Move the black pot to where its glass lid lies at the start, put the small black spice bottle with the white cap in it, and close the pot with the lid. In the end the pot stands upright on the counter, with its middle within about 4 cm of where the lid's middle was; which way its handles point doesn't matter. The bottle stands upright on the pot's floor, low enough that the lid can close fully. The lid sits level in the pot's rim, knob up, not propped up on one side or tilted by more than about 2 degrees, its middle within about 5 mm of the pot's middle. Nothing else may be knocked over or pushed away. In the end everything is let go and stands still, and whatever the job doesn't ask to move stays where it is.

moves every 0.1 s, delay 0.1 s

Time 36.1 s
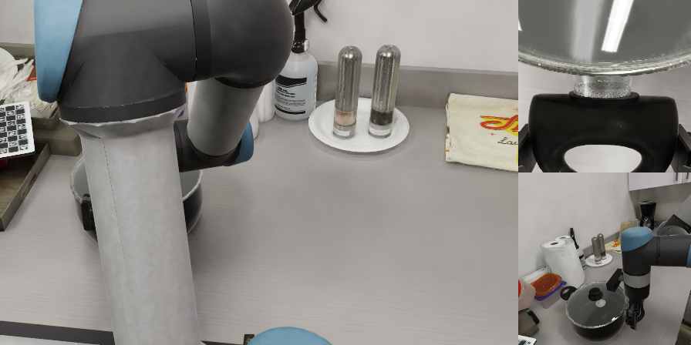C537 R444713481500600500600500506076

R496500500
R498499500500500500514
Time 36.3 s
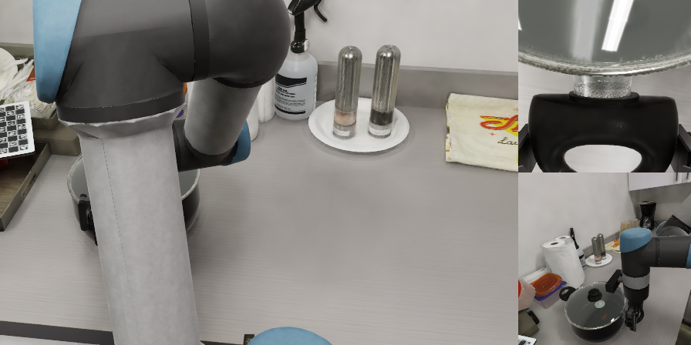C537 R443714481500600499600500506076

R499499501500500500509
R499499501500500500509
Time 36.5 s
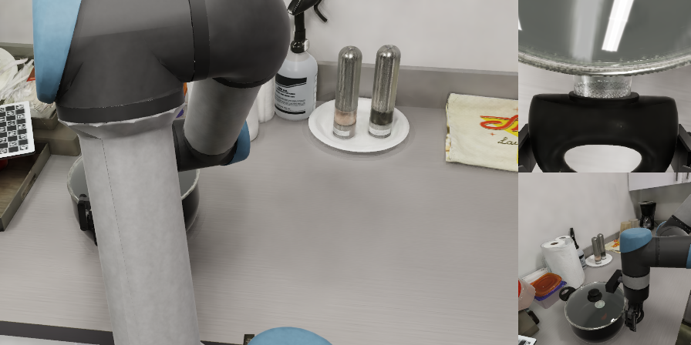C537 R443714481500600499600500506078

R500500500501500500506
hold
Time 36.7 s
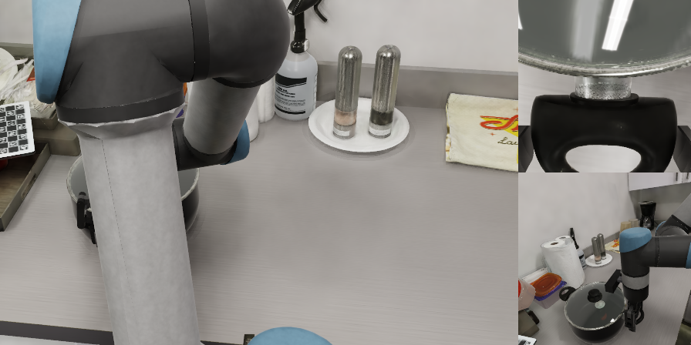C537 R442713481500600500600500506085

hold
hold
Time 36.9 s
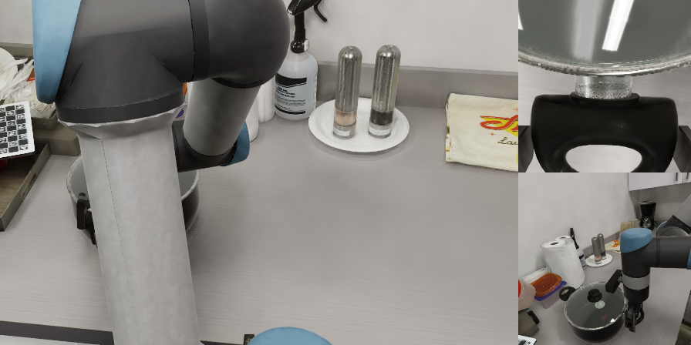C537 R442714481500600500600500506085

hold
R501496495
R501494489
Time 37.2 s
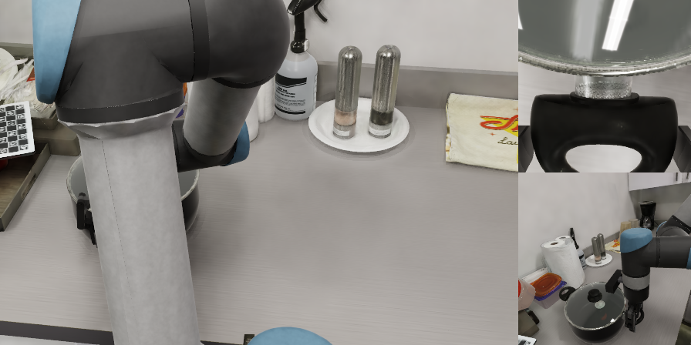C537 R443713481500600500600500506085

R501482485
R501472485
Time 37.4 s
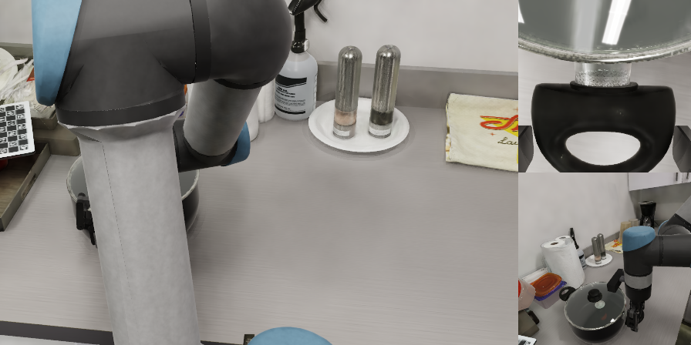C537 R443712479500600500600500506085

R501460492
R500457497
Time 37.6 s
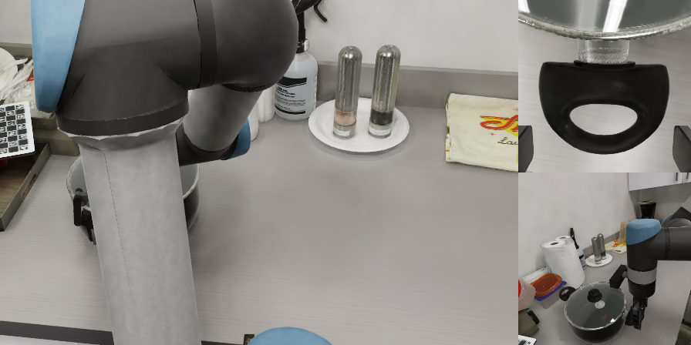C537 R443708477500600500600500506085

R499448510508500501500
R499441520517500501500
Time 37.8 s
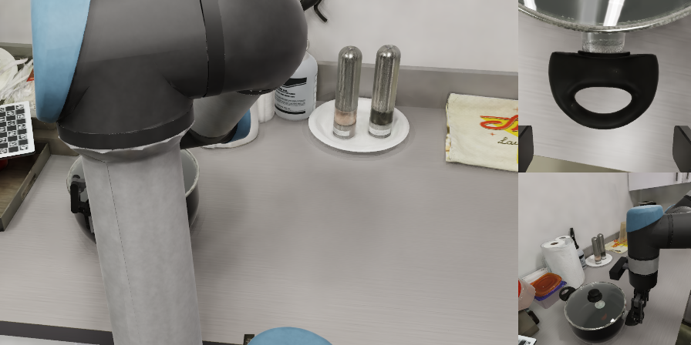C537 R443699476500600501600500506085

R499442528524500502500
R498448530524500501500
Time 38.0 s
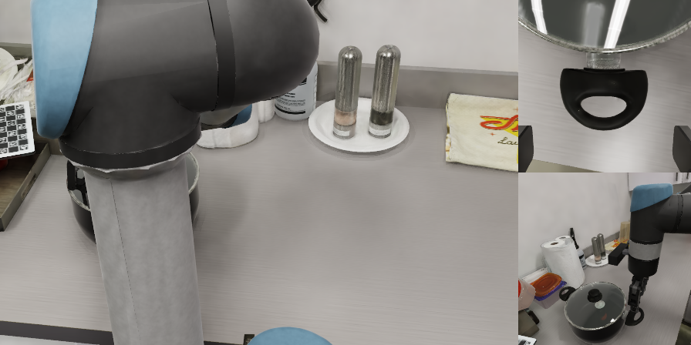C537 R443688481499599513600500506085

R498465522518500501500
R499477515512500501500
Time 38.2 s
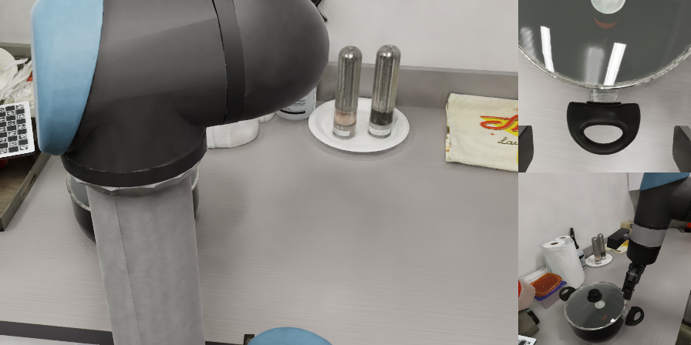C537 R442679486498596527600500506085

R500491506505500501500
R500496503
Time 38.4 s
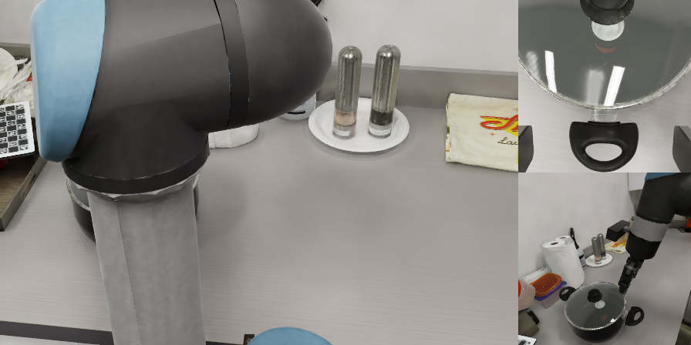C537 R442676488498594533600500506085

hold
hold
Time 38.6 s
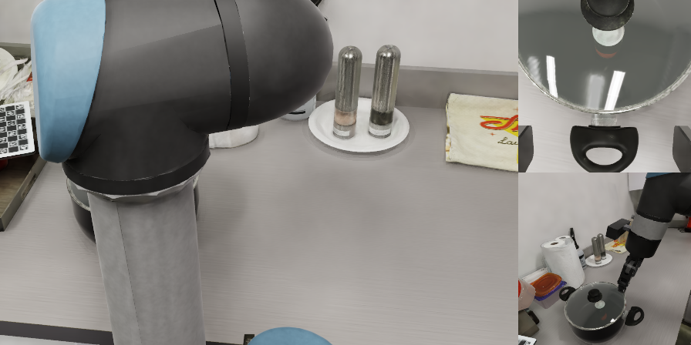C537 R442675489498594534600500506085

hold
hold
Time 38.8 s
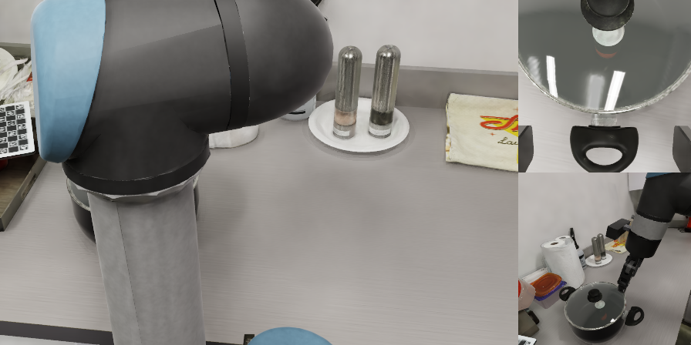C537 R442675489498594534600500506085

hold
hold
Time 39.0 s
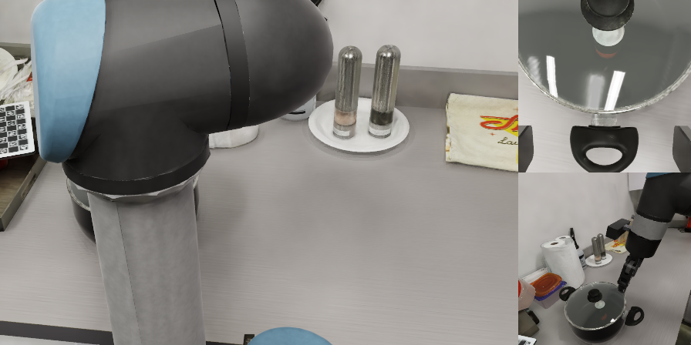C537 R442675489498594534600500506085

hold
hold
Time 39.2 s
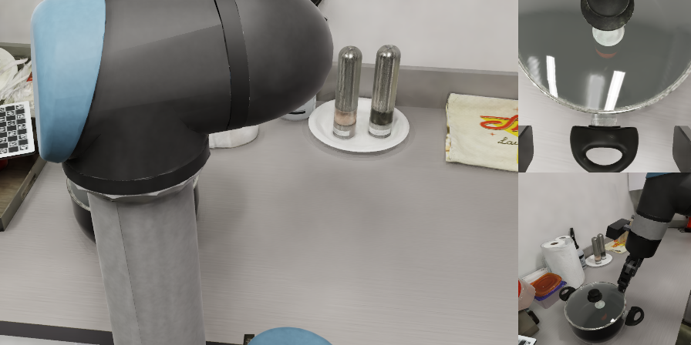C537 R442675489498594534600500506085

hold
hold
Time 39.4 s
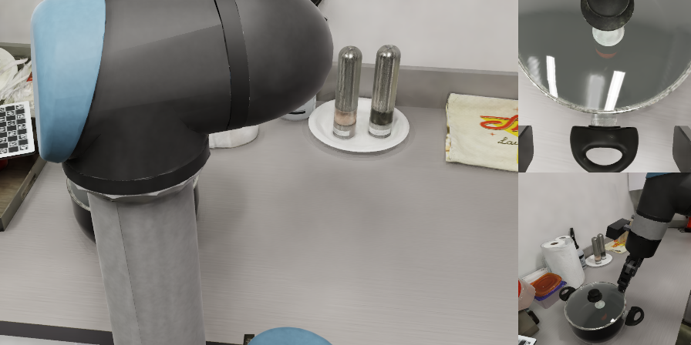C537 R442675489498594534600500506085

hold
hold
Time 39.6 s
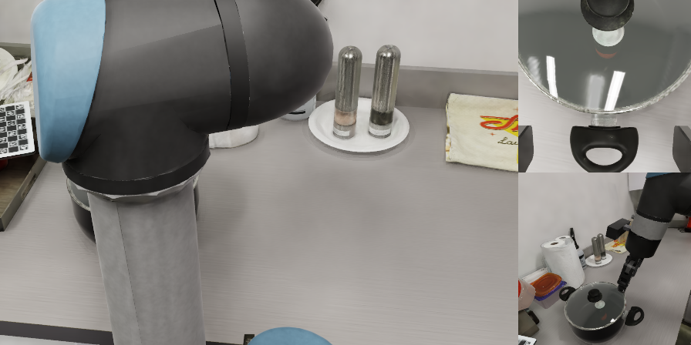C537 R442675489498594534600500506085

done
